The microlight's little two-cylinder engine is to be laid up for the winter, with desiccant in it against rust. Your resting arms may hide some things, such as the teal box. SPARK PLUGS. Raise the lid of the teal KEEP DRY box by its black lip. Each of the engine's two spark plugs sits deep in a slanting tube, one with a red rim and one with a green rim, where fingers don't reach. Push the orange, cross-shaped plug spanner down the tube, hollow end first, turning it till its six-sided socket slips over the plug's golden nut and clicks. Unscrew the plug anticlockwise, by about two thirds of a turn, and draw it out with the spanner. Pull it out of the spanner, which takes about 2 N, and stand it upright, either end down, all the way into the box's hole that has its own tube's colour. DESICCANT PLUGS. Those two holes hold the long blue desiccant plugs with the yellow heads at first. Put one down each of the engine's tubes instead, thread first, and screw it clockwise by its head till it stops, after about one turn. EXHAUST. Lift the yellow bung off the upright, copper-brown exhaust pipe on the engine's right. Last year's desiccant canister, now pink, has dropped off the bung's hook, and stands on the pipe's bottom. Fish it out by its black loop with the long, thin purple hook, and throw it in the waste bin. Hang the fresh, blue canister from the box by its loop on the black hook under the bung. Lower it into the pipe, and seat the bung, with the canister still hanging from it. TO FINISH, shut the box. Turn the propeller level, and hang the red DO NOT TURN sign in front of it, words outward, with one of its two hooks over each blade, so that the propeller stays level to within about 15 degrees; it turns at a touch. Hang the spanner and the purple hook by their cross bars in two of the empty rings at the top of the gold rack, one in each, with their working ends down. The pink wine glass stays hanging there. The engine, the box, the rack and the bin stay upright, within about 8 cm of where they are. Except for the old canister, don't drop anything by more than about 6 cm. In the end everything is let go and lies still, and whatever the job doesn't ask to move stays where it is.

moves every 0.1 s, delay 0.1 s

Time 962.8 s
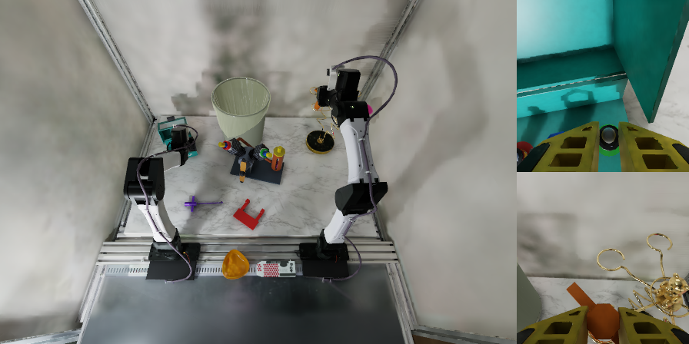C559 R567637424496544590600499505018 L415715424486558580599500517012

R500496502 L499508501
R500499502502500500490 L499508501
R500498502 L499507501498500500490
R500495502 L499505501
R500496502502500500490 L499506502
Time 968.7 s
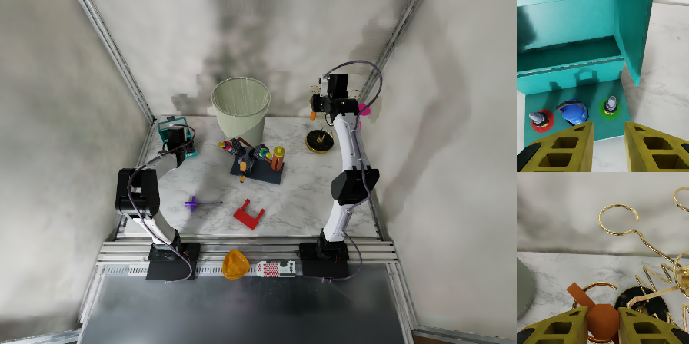C559 R566655430496560580600500505018 L416707414486561578598500518020

R501498501
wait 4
R500498501
R500498500
R500498500
R500498500
R500498500
R500498500
R500498500
R500498500
R500498500
R500498500501500500523
R500498500501500500523
R500498500501500500519
hold
hold
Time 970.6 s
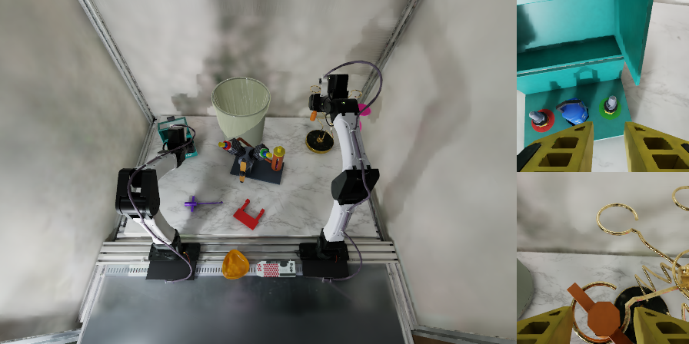C559 R567655431496560580600500505039 L416707414486561578598500518020

hold
R500496496 L503506483492511507526
R500494493499500500500 L506513467483521514526
R500491490 L509518451475530519514
R501488486 L511520443471536522500
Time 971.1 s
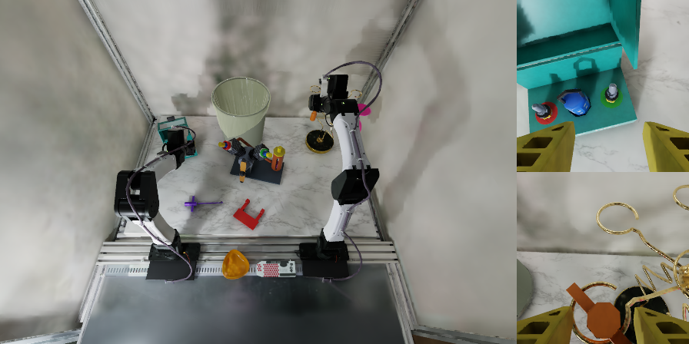C559 R567656431496560580600500505039 L417708410488565575599508509045

R501484484 L511521441471537520500
R501481482 L509522440472536518500
R501478479501500500500 L509520441474535515500
R501473478 L507517442475535513500
R501474471 L507515442476535510500
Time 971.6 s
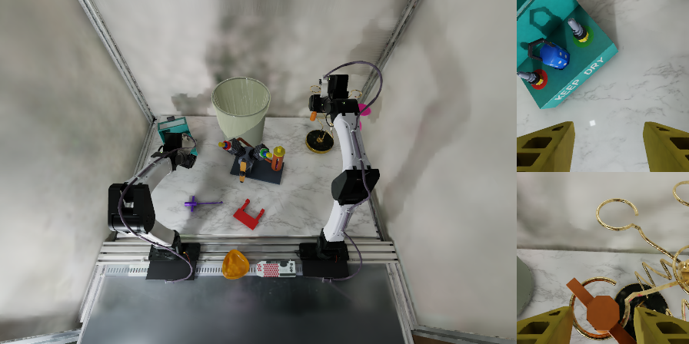C559 R567654429496560580600500505039 L421710391498582557588528462045

R501480466 L507514442477536509500
R502488462 L508513441478537506500
R501492463 L509512440479537505500
R502494465 L510512439479538503500
R501494466 L511512438479538501500
